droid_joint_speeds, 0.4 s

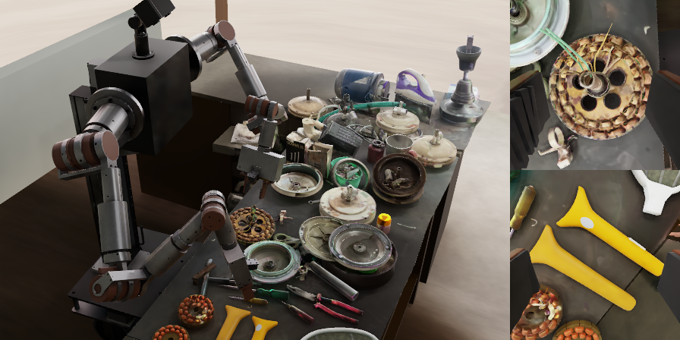R joints -71 48 102 -118 47 121 -13, 469 -452 180, 28 1 -96, 59 -79 16, 72. L joints -129 -99 150 -99 -41 98 10, 341 -30 172, -9 -38 -92, -98 17 2, 54. Camera 872 -1471 1313, -28 77 -56, 94 34 0

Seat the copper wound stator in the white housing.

[0.00, 0.00, 0.00, 0.00, 0.00, 0.00, 0.00, 0.00, -0.05, -0.08, -0.06, 0.35, -0.13, -0.02, 0.11, 0.37]
